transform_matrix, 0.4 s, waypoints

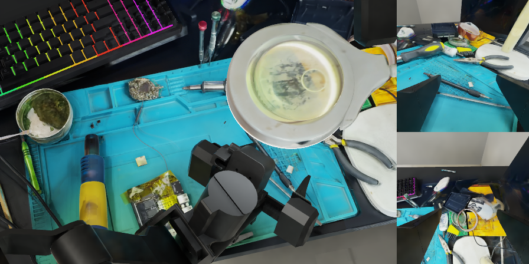R 351 -318 246, 75 -3 -66, -4 -100 0, 86. L 248 -152 46, 58 -73 -36, -75 -65 12, 86. Camera -50 25 792, 44 -9 -89, -20 -98 1
right matrix: 0.656 -0.036 0.754 0.351 -0.021 -0.999 -0.029 -0.318 0.755 0.003 -0.656 0.246; gripper: 0.086
left matrix: 0.321 -0.751 0.577 0.248 -0.200 -0.649 -0.734 -0.152 0.926 0.120 -0.359 0.046; gripper: 0.086

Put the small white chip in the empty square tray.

right matrix: 0.654 -0.036 0.755 0.351 -0.021 -0.999 -0.029 -0.318 0.756 0.003 -0.655 0.247
left matrix: 0.336 -0.750 0.570 0.250 -0.233 -0.653 -0.721 -0.158 0.913 0.109 -0.394 0.042; gripper: 0.068
